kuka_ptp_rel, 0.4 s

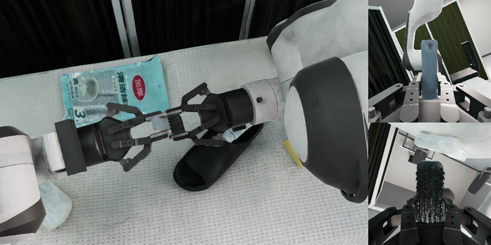R joints 11 30 -20 -126 82 77 -46, 463 -58 191, -12 99 -2, -91 -11 -40, 36. L joints 57 35 -59 -141 -83 108 139, 431 -23 254, 5 -98 17, -91 -11 -40, 23. Camera 100 -11 849, 48 -9 -87, -18 -98 0

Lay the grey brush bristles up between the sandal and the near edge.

R: PTP_REL {A1 0.00, A2 0.05, A3 0.00, A4 0.00, A5 0.00, A6 0.00, A7 -0.03}
R: GRIP(0.3)
L: PTP_REL {A1 -0.22, A2 0.45, A3 0.48, A4 0.40, A5 0.79, A6 -0.58, A7 -0.32}
L: GRIP(61.8)
